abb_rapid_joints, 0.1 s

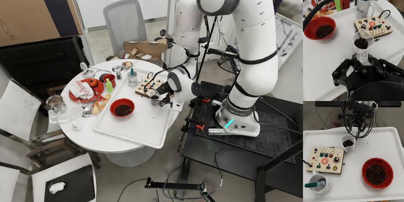R joints -7 31 4 -150 -158 141 -3, 402 -50 72, 56 -25 -79, -40 -91 0, 45. Camera 217 620 879, 23 -61 -75, -93 -36 0
MoveAbsJ [-7.3,30.8,3.5,-149.5,-158.2,141.0,-2.8], vmax, fine, tool0;
g_MoveTo 44.6;

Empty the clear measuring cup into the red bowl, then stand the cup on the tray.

MoveAbsJ [-7.2,30.7,3.8,-149.8,-157.3,140.5,-2.8], vmax, fine, tool0;
g_MoveTo 40.3;
